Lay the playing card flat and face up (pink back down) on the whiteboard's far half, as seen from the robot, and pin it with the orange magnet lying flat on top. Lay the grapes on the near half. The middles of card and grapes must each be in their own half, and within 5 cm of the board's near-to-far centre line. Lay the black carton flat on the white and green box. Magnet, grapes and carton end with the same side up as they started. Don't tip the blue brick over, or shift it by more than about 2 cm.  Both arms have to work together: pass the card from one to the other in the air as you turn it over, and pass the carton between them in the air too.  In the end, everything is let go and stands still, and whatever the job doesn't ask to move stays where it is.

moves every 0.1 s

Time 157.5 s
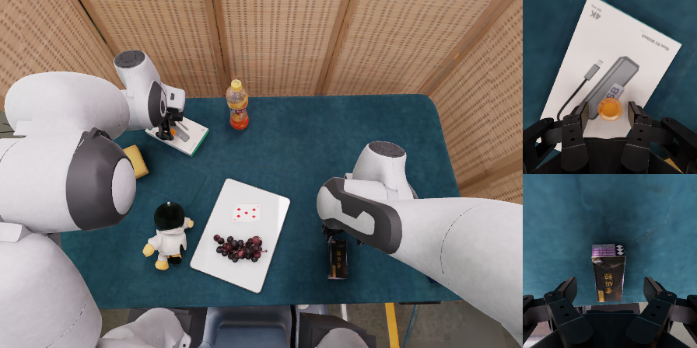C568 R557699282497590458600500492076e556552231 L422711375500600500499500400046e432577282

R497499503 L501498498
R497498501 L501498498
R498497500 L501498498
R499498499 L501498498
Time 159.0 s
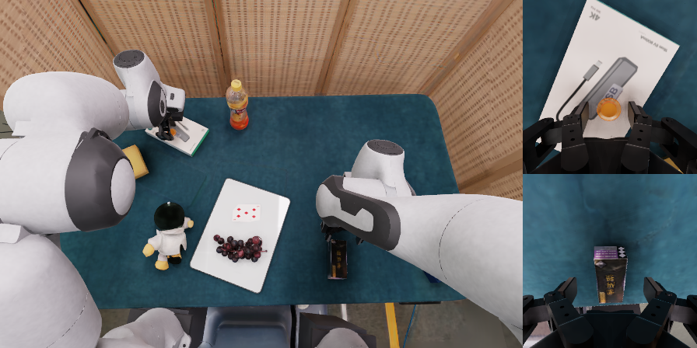C568 R556700283496590457600500492076e556552232 L422710374500600500499500400046e432576281

R499498499
hold
hold
hold
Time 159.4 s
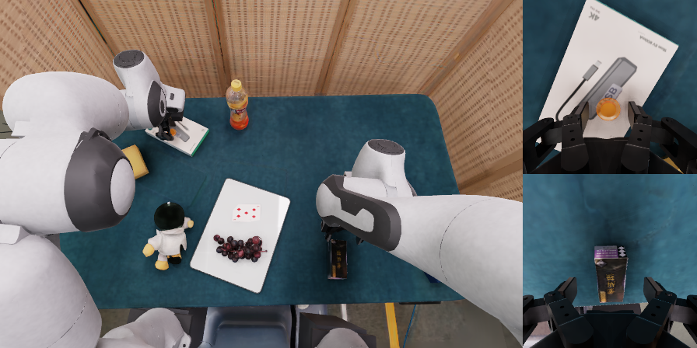C568 R556699283496590457600500492076e556552232 L422710374500600500499500400046e432576281

hold
hold
hold
hold
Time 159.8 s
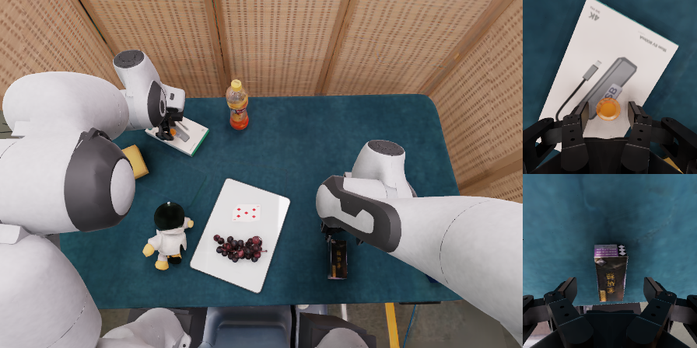C568 R556699283496590457600500492076e556552231 L422710374500600500499500400046e432576281

hold
hold
L500500500500500500474
L500501500500500500474
L500501500500500500476
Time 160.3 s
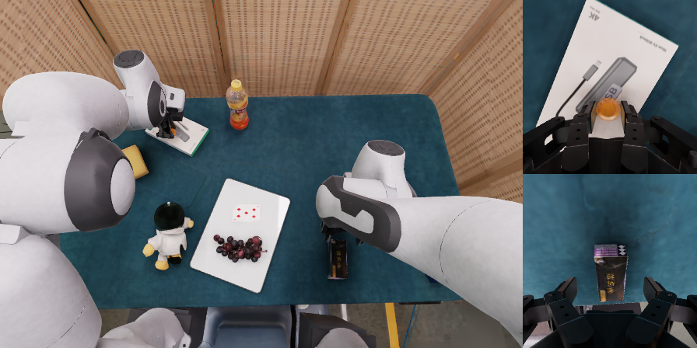C568 R556699282496590457600500492076e556552231 L422710374500600500499500400028e432576281

L500501500500500500490
L500490500500500500473
L500478500500500500473
L507468492500500500473
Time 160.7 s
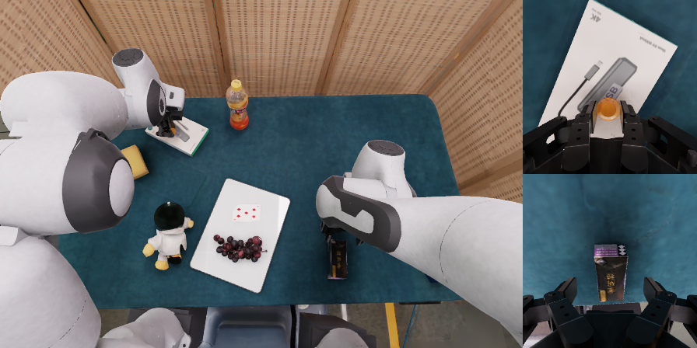C568 R556699282496590457600500492076e556552231 L422708374500600500499500400027e432575280

L513462484
L522471473
L527482464
L530493459
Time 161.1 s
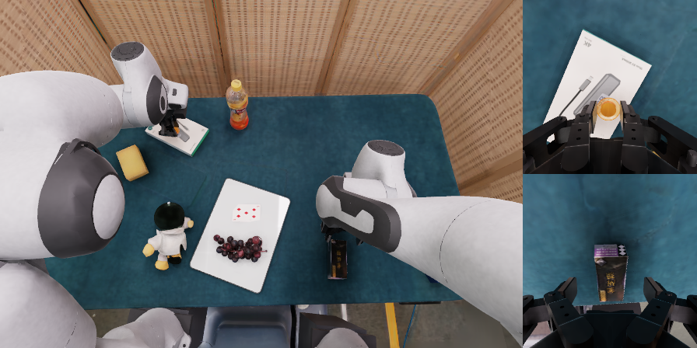C568 R556699283496590457600500492076e556552231 L429700368502600500500500400027e433569273

L529498459
L528500462
L527499464502501503490
L527498465502501503490
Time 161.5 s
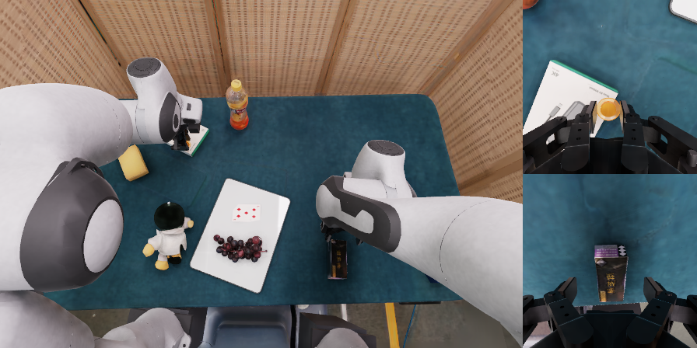C568 R556699283496590458600500492076e556552231 L439700357502600498500498400027e436564267

L527497466502501503490
L528497466502501502490
L528497466503501502490
L528497466503501502490
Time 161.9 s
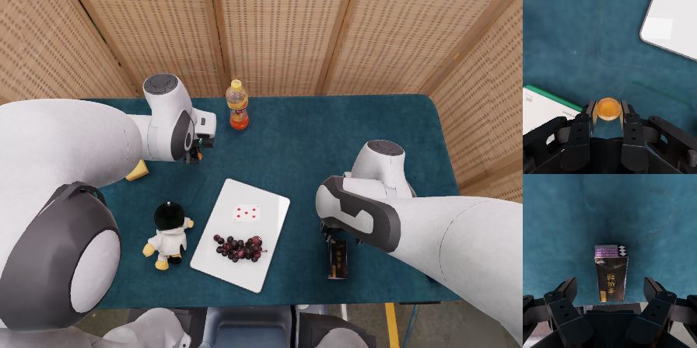C568 R556699283496590458600500492076e556552231 L449701346502600497500497400027e439560261

L528497466503501502490
R500509497 L529496467503502502490
R500517493 L530496467503502502490
R500525488500499500500 L530496468503502502490
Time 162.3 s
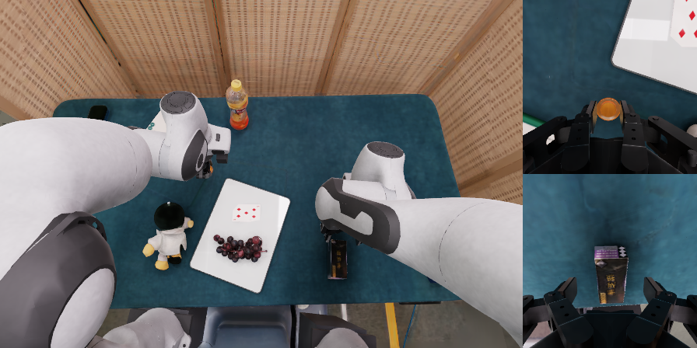C568 R556700283496591458600500492076e556552231 L458701337501600497500497400027e440558256

R500531485 L530496468503501502490
R500532486 L530496468503501501490
R500531489 L530497468503501501490
R501527492498498500500 L530497469503501501490
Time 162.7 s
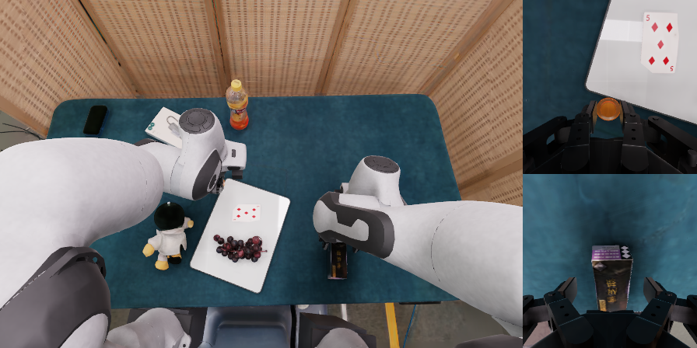C568 R556706278496591460600501491076e556553234 L468701326501600497500497400027e442556251

R502523495498497500500 L530497469503502501490
R503519496498497499500 L530496469504502501490
R504517497498497499500 L531496469504502501490
R504514498498497499500 L529496471504501501490
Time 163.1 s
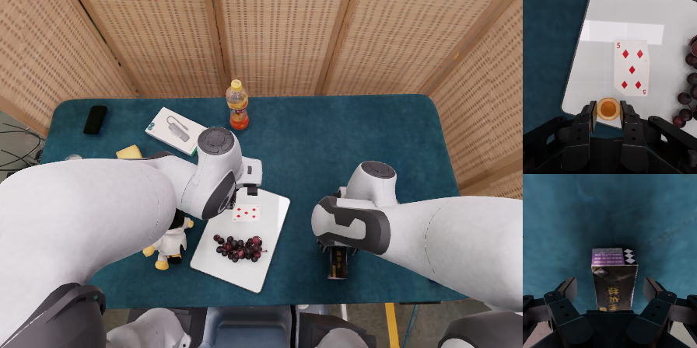C568 R555711277495591459600501491076e557554238 L478701314500600497500497400027e443554246

R505511498498497499500 L527497474503501501490
R505510499498497499500 L523503479503501500490
R505509499499497498500 L520509484503501500490
R505508500499497498460 L514515490503501500490
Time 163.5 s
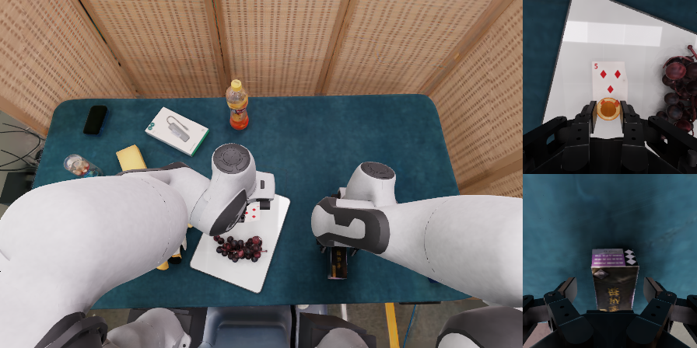C568 R555711277495591459600501492076e557554239 L485702306500600497500497400027e445554244

R505508499498497498460 L510520495503501500490
R504507499498498499460 L508523500503502501490
R503505500499499500460 L507524504502502501490
R503503503499499500460 L507523505
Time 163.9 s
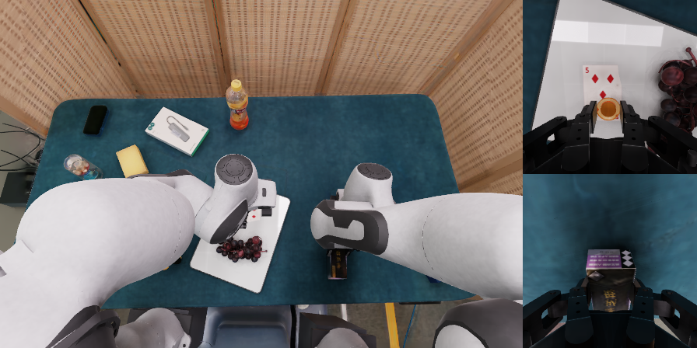C568 R555712276497591458600500494039e557555240 L486706304500600498500498400027e447555246

R503501502500500500461 L507521507
R502490502500500500461 L507518508
R502479502500500500461 L508516509
R498465505500504500490 L508513509
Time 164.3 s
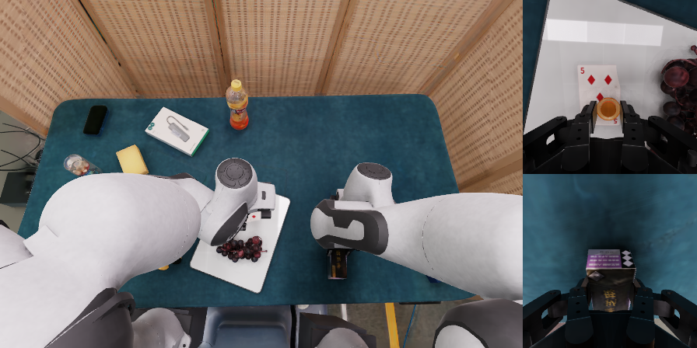C568 R556712276498591458600500494039e557554239 L485710303500600498500498400027e448556249

R494452508500507500490 L508512510
R490446510500509500490 L509511510
R480450514501516501490 L509509510
R470458517501521501490 L509508511
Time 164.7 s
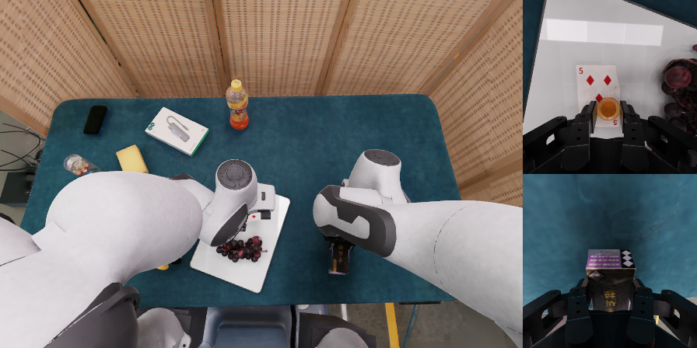C568 R554701280495591458599498484039e555552232 L485711303500600498500498400027e449556250

R463467519501525502490 L509507511
R460473520500526502490 L509507511
R460477521500527503490 L509507511502501500517
R460478522500527503490 L508507509502501500517
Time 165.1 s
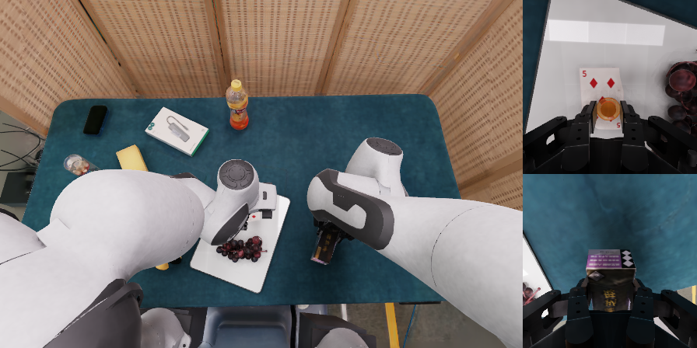C568 R545696286485591462591498459039e554551229 L487712304500600499499499400030e449557251

R460479522500527503490 L505506506501501500517
R460480522500527503490 L503504503500500500511
R459482523500527503490 L500489501
R460484524500528503490 L499474501
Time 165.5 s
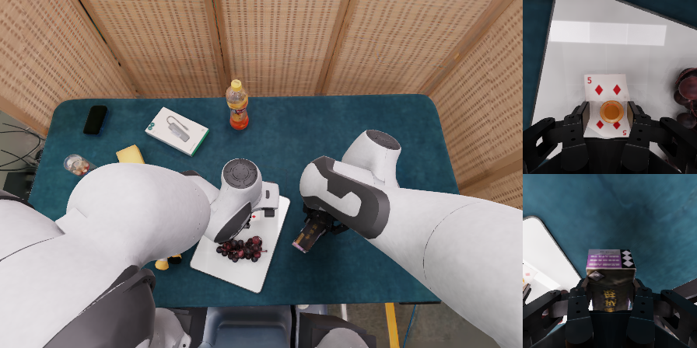C568 R535693292476591467577497436038e553551229 L488713306500600500499500400044e450558252

R461486524501526503490 L497459502500500494532
R463488524501525503490 L494446502499500489532
R469490520501520503490 L491446500499500488530
R468492521501521504490 L486448500499501484518
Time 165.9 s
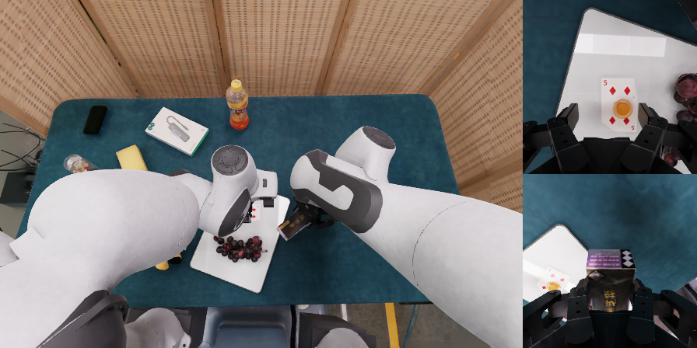C568 R527692298469592474559497420038e552551229 L490703311509600500500500400072e446555247

R466493523501523504490 L484453498499501479507
R463495526501526504490 L483457497499502475500
R460496527501527503490 L483459498499502473500
R459498528501527503490 L485459499499502472500
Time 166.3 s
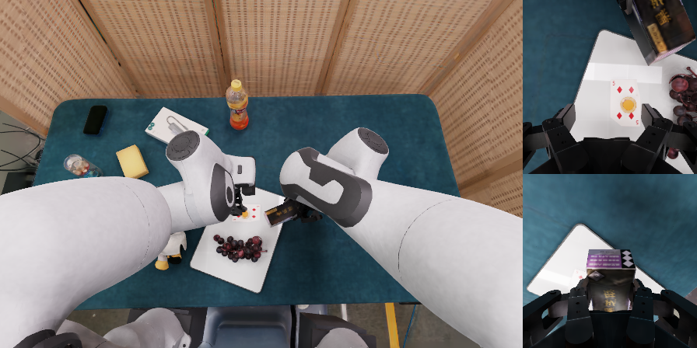C568 R518692304464592484537498407038e550551230 L486694314532595499500499400075e441552240

R459499528501527503490 L488458501500502472500
R460500527501526504490 L493461501500501475500
R462500527501526504490 L497465501501501478500
R468499523501521504490 L502473498501501484500
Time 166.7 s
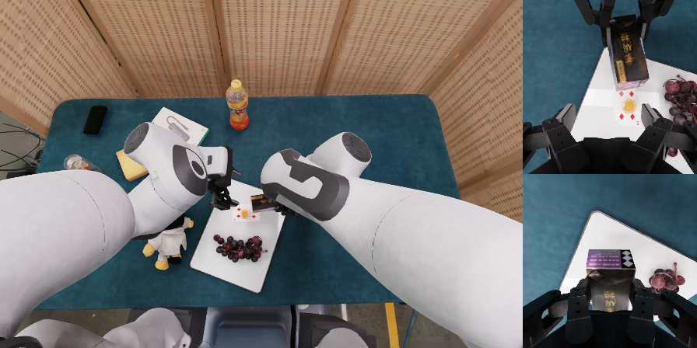C568 R508693310461592495512499401038e548553234 L482687316551586498500498400075e436550236

R473498520500518503490 L504479496502501489500
R481497514500511503490 L511490494502501492500
R487495510501507504490 L516498494502501493500
R490494508501504504490 L519504493502502494500
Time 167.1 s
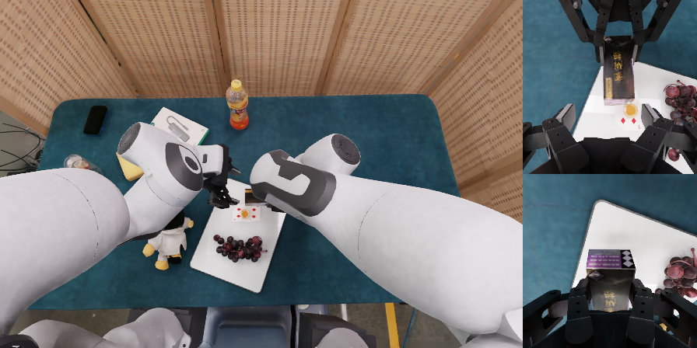C568 R504694313461592498501499400038e547554237 L483686316554584499501499400075e436550236

R492493506501503504490 L520510493501502495500
R492493506501502503490 L519512494501502496500
R493493505501502503490 L516511498502501497500
R493493504501501503490 L513508500503501497500
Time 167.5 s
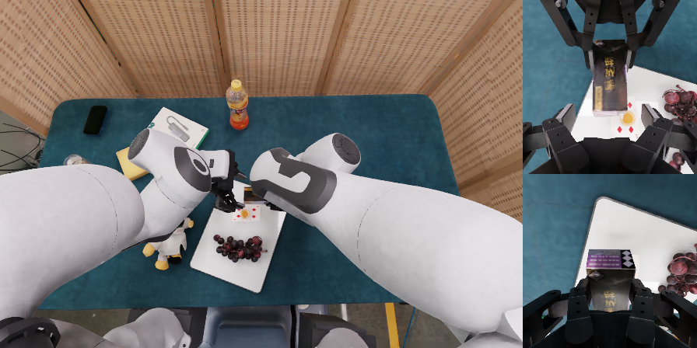C568 R503693314459591499499499400038e547554237 L487690314556583497499497400075e438551240

R495495502 L512506501503500497500
R498497500 L511505500503500497500
R501498499 L511504500503500498500
R502499499 L512504499503501498500
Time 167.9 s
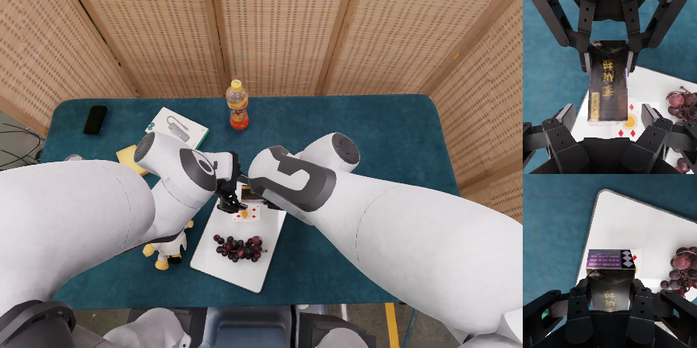C568 R502693315458591500499500400038e547554237 L488692315555583498500497400075e439552243

R502499499 L511502500503501498500
R502499499 L509500500503501497500
R502499499 L507498500503500497500
R501499498 L506497500503500497500
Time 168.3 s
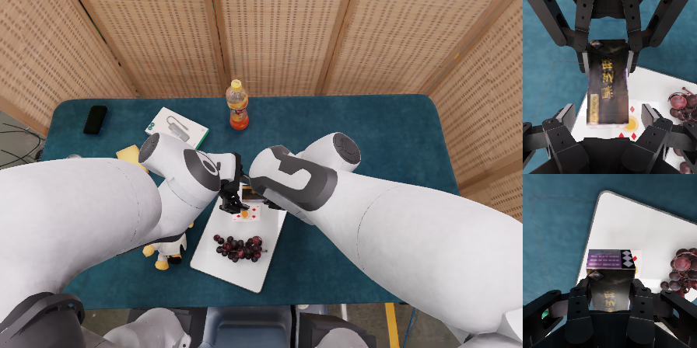C568 R502693315458591500499500400038e547554237 L489694315555583497499497400075e440553244

R500499498 L505496500503500497500
L505495500503500497500
L504496499502500498500
L503496499
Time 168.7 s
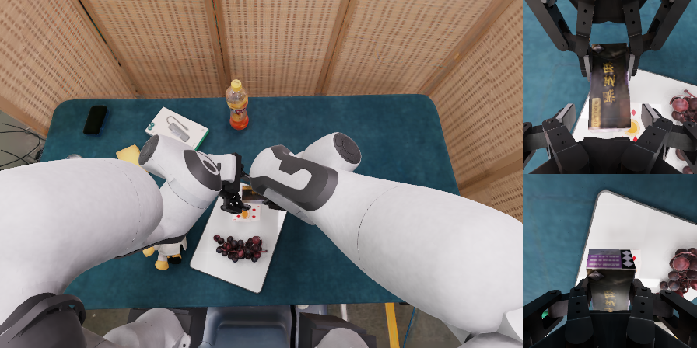C568 R502693315458591500500500400038e547554237 L491693315557582499499499400075e440553244

L501497499
L500497499
L499497500
L498497499
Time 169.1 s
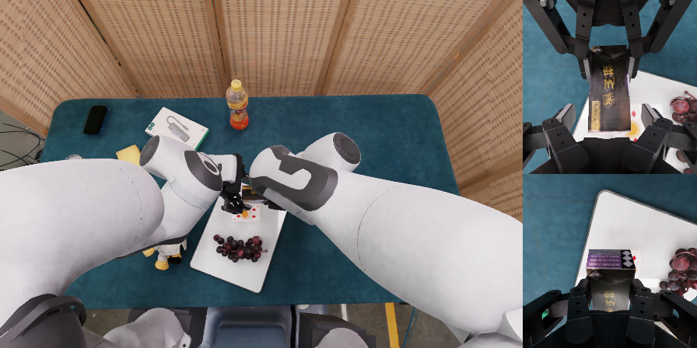C568 R502693315458591500500500400038e547554237 L491693315557582499499499400075e440553244

L498497499
L499497499
L498497499
L498497499
L498498499
L499499498
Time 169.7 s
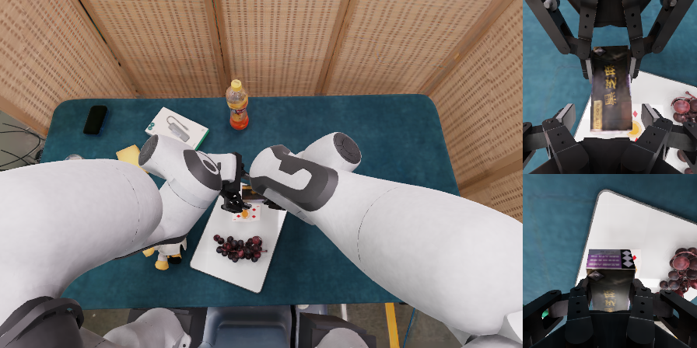C568 R502692315458591500500500400038e547554236 L491692315557582500499500400075e440553244

L499500497
L499501496
L499501497
L500500497
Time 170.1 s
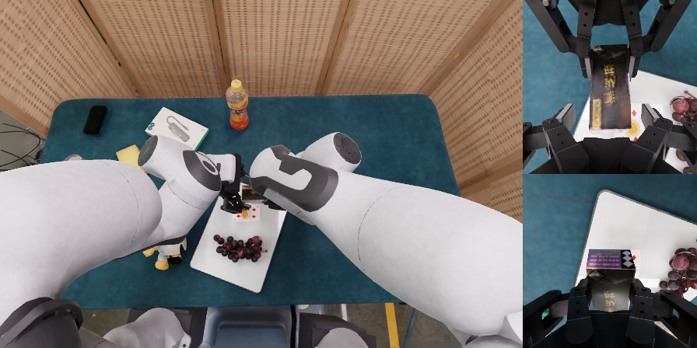C568 R502693315458591500500500400038e547554236 L491693315557582500500500400075e440553243

hold
hold
hold
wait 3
L500500500500500500460
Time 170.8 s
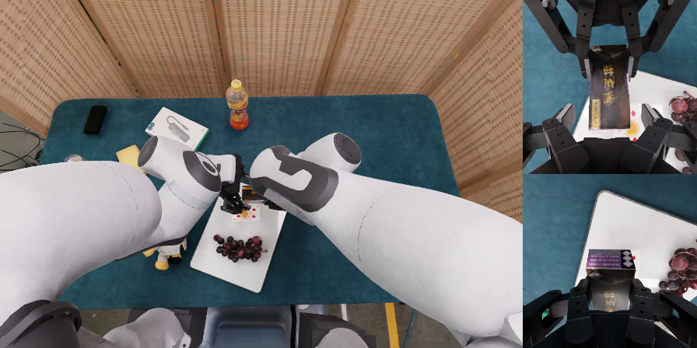C568 R502692314458591500500500400038e547553236 L491692315557582500499500400074e440552243

L500500500500500500460
R500500500 L500500500500500500460
R500499500 L500500500500500500466
R500499500 L500499500500500500480
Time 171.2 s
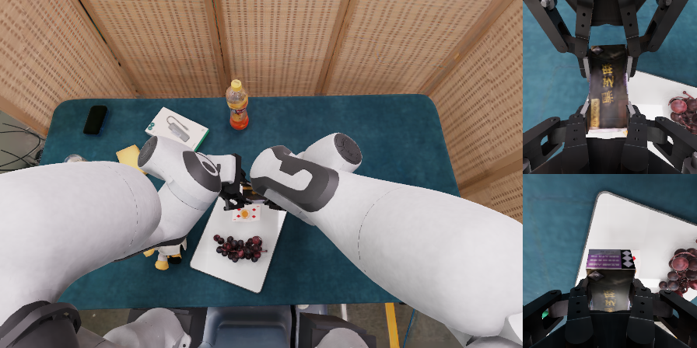C568 R503692314458591500499500400038e547553236 L491692314557582499499500400037e440552243

L500500501500500500489
R500499500500500500540 L500500501500500500463
R500499500500500500540 L500500501500500500463
R500499500500500500540 L500499501500500500463
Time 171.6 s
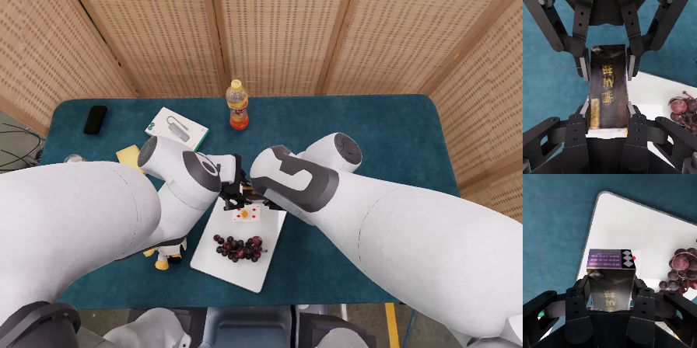C568 R503692315458591500499500400050e547553236 L491692314557582499499500400037e440552243

R500499500500500500533
R507493499500500500522 L493499501
R514487499500500500510 L487499501
R524477499 L478499506
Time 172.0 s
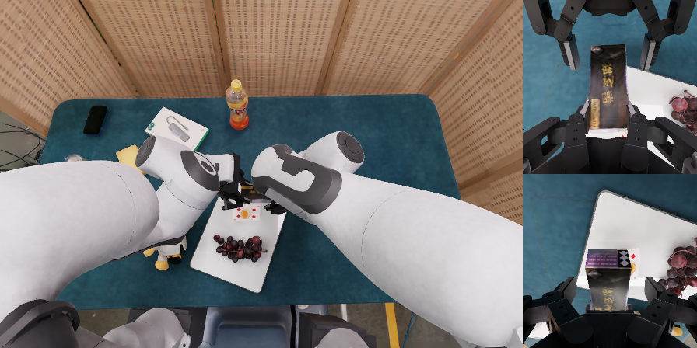C568 R503690315457590500499500400078e548553234 L489692315557582500500500400037e439552243

R533469499 L471499510500502500490
R533470498 L473499510500503500490
R532473497500499497500 L472499517500504499490
R529478496500498497500 L472499524500505499490
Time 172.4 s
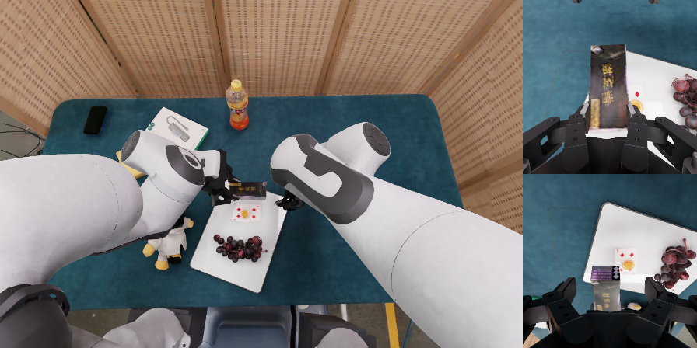C568 R511681315455589501498500400078e549550225 L480693318557582499500499400037e437552244

R520488496500498497500 L471499532500506499490
R514496497499498497500 L470502538501506499490
R510502498499498497500 L469506541500506499490
R508504498499498497500 L469511541499506500490
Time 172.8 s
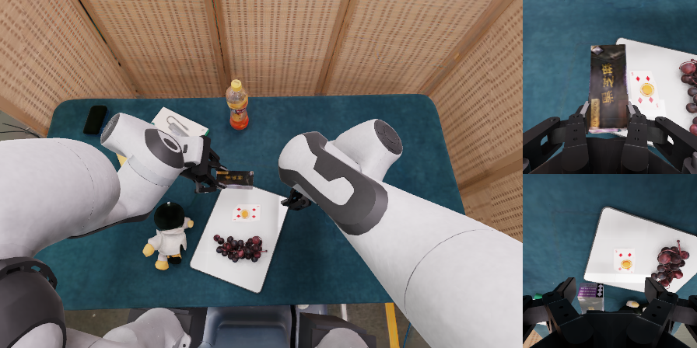C568 R513677314455590502498501400078e549550221 L471690326557582499496501400037e435553246

R508504499499498497500 L469514541499506500490
R508504500499498497500 L469515542499506500490
R506503501 L468515542499507500490
R504502501 L468515542499507500490
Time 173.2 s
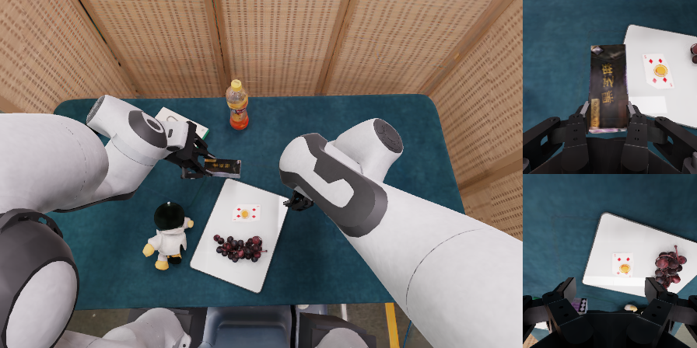C568 R515678314458591501499500400078e549550221 L461690336558582497493501400037e433556254

R501502501 L467514543499507501490
R500502502 L467514543499507501490
R499502502 L467514542499507501490
R498502502 L467514542499507500490
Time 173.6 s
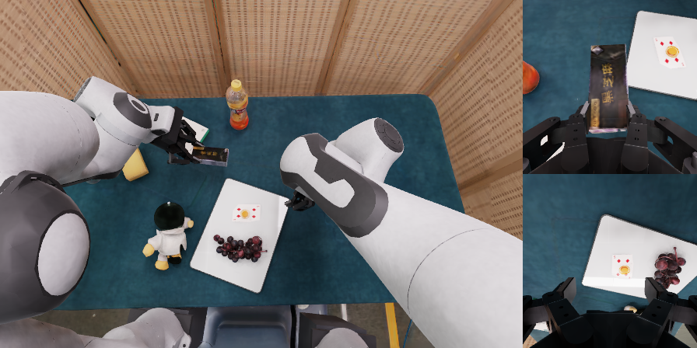C568 R515678314458591500499500400078e549550221 L451691346557582495489501401036e431560262

R498501502 L466514542499507500490
R498501502 L465514542499507501490
R498501502 L465515542499507501490
R498501502 L465515542499507501490
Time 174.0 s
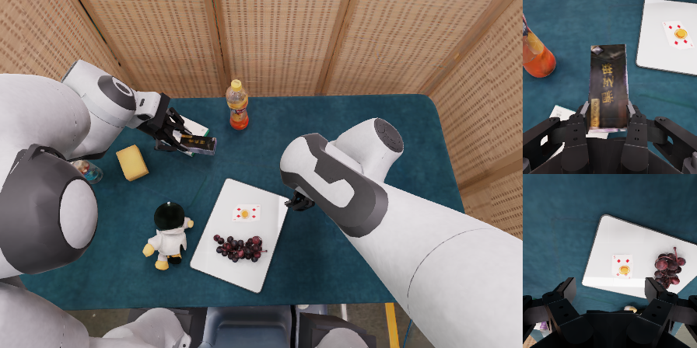C568 R515678314458591500499500400078e549550221 L441691356557582493486501401036e428565269

R498501502 L466515542498507501490
R498501502 L465515541498507501490
R499500502 L465515542499507501490
L465516541499507501490
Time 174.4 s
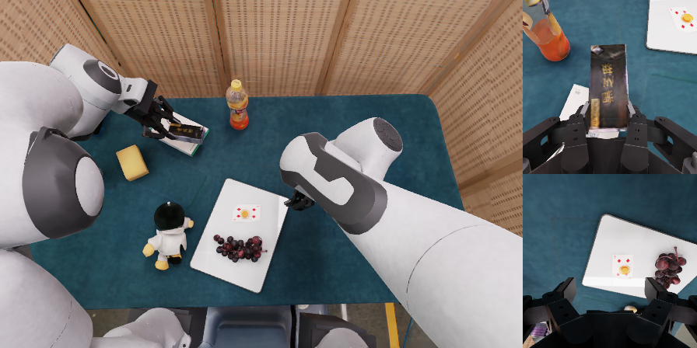C568 R515679314458591500499500400078e549550222 L431691366557581491483501401036e425572277

L468516539499508501490
L470516536499508501490
L475520532499507501490
L478525528499506501490
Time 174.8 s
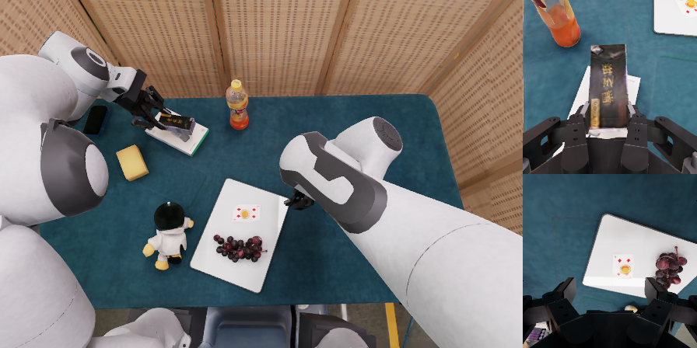C568 R515678315458591500499500400078e549550222 L423693374557581489480501402036e421580283

L484530521499506502490
L488533516499506502490
L493532512499505501490
L496529509499505501490
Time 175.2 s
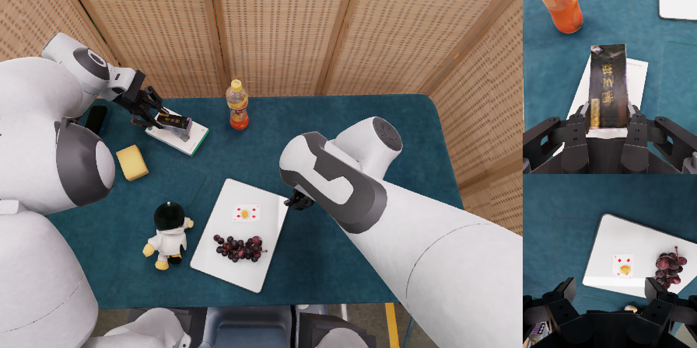C568 R515678315458591500499500400078e549550222 L419699377557582488478501402036e419586288

L497525507499504501490
L498522506499504501490
L499519506500504501490
L499518506500504500490
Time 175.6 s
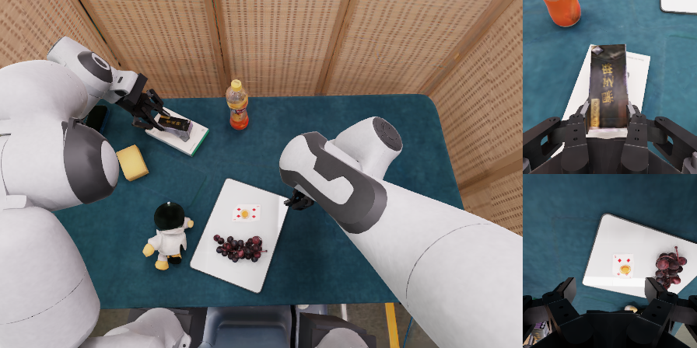C568 R515678315458591500499500400078e549550222 L419702378556582487478500402036e419589289

L499517505500504500490
L499517505500503500490
L499516505500503500490
L500514506500503501490
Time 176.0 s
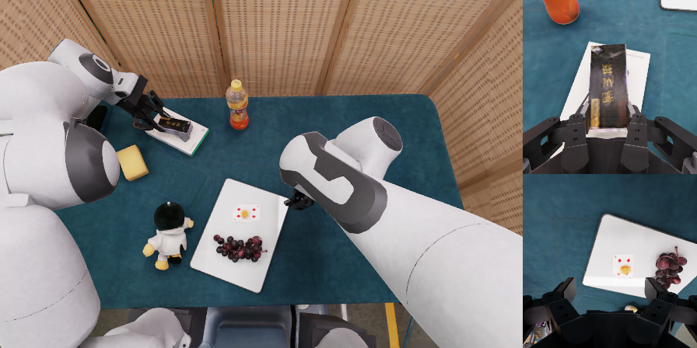C568 R515678315458591500499500400078e549550222 L419704378556581487478499403036e419590290

L500512506501503501533
L500511506501503501533
L500511506501503501533
L500511506501503501526
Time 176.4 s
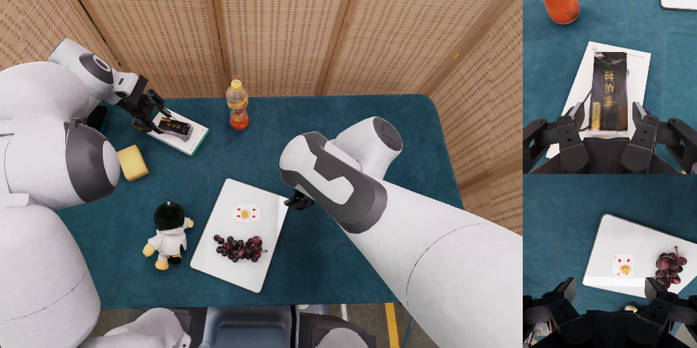C568 R515678315458591500499500400078e549550222 L419704378556582487477500403061e419590290

L496502507500503501515
L492492506
L489480505
L487473503
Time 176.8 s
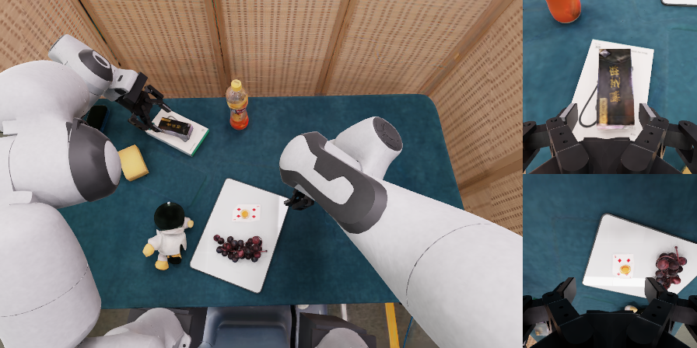C568 R515678315458591500499500400078e549550222 L417703380556582486475501403070e418592291

L486472501
L488473498
L491477496
L494479495
